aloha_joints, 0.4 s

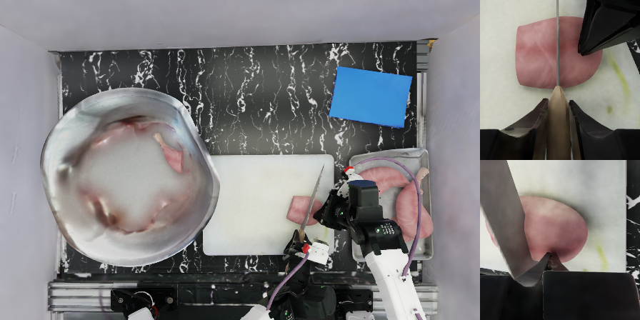R joints 5 97 63 -50 -17 24, 282 -222 57, 9 28 -96, -29 -91 -29, 0. L joints -76 125 90 -17 -44 -40, 222 -170 62, 79 -27 -56, -31 -95 2, 20. Camera 455 0 852, -2 1 -100, 0 -100 -1
[-1.326, 2.177, 1.571, -0.294, -0.775, -0.706, 0.23, 0.079, 1.687, 1.095, -0.866, -0.289, 0.425, 0.00]

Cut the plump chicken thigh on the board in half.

[-1.322, 2.202, 1.555, -0.300, -0.755, -0.709, 0.00, 0.080, 1.720, 1.096, -0.846, -0.282, 0.434, 0.00]
